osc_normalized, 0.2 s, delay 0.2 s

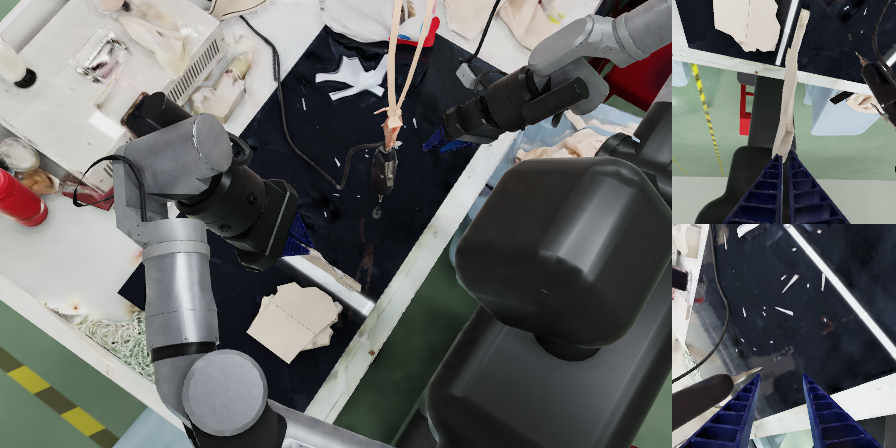R 274 -292 92, 50 37 -78, -54 -57 -61, 45. L 324 37 310, -45 -16 -88, 29 -96 2, 7. Camera 157 207 1226, 16 -23 -96, -83 -56 0

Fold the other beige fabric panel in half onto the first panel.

[0.000, 0.000, 0.000, 0.000, 0.000, 0.000, 0.13, 0.006, 0.131, -0.105, 0.067, -0.014, -0.078, 1.00]
